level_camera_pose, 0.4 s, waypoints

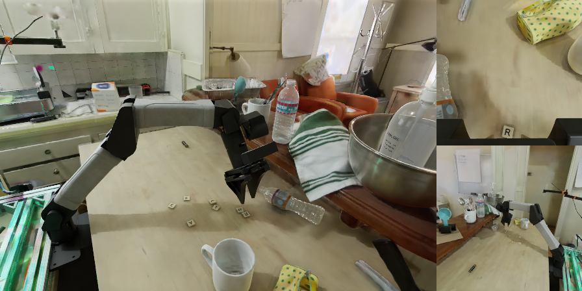R 93 419 487, 38 79 -48, -82 6 -57, 36. Camera 488, 1 47 88, 100 -3 0
R523605372538579452418506443036

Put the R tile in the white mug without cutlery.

R522612373534580451418500443035
